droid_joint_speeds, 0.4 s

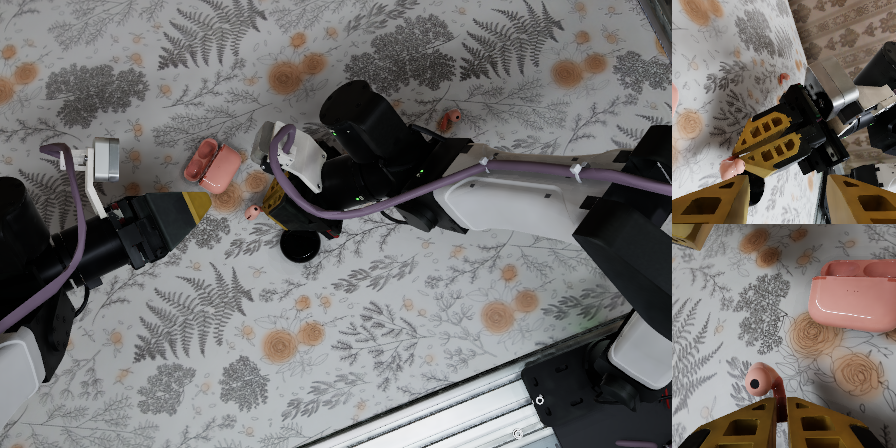R joints 29 108 49 14 -36 -6, 316 -3 38, 19 79 -58, 83 -45 -34, 5. L joints -17 101 43 23 62 -37, 328 71 113, 16 -95 -26, -32 -30 90, 38. Camera 133 -6 762, 18 -8 -98, -36 -93 1

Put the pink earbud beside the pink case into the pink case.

[0.05, -0.02, -0.06, 0.15, 0.12, 0.17, 1.00, -0.01, 0.01, 0.00, 0.02, -0.01, -0.01, 0.60]
